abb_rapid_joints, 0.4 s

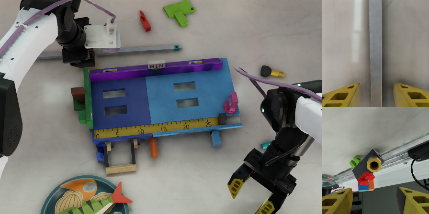R joints 10 96 57 -84 -29 45, 143 -201 86, -54 40 -74, -66 -75 8, 46. L joints -15 144 125 -55 11 70, 524 128 17, 21 -25 -95, -98 -7 -20, 34. Camera 3 2 859, 40 -5 -91, -3 -100 4
T_ROB_R: MoveAbsJ [9.9,95.9,57.3,-83.6,-28.5,44.8], vmax, fine, tool0;
T_ROB_R: g_MoveTo 45.8;
T_ROB_L: MoveAbsJ [-15.4,143.8,124.8,-54.6,11.1,70.4], vmax, fine, tool0;
T_ROB_L: g_MoveTo 34.3;

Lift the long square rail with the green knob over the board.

T_ROB_R: MoveAbsJ [11.6,95.6,54.9,-80.8,-29.1,46.1], vmax, fine, tool0;
T_ROB_R: g_MoveTo 37.8;
T_ROB_L: MoveAbsJ [-15.2,144.6,125.5,-55.0,11.1,70.5], vmax, fine, tool0;
T_ROB_L: g_MoveTo 0.0;
